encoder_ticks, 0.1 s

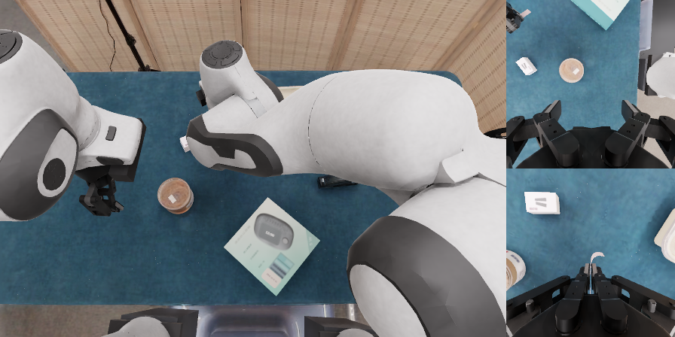R joints 12 24 20 -118 -13 139 -37, 504 63 112, 0 0 -100, 53 -85 0, 3. L joints -1 -40 0 -155 0 111 45, 317 245 301, -6 -1 -100, -100 1 6, 85. Camera 148 -6 849, 36 2 -93, 5 -100 0
2184,2323,2281,711,1905,3634,1632,3,2039,1593,2053,288,2045,3316,2562,85

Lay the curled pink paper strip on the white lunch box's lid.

2160,2308,2280,730,1920,3604,1594,0,2039,1593,2053,288,2045,3316,2562,85
